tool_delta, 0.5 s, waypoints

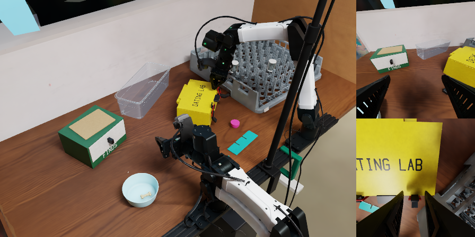R 158 751 1085, -20 98 7, 28 -1 96, 37. L -29 722 750, -62 16 77, 78 6 62, 96. Camera 881, 0 66 75, 100 0 0

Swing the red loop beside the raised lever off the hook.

R482501515500499500501 L500500500
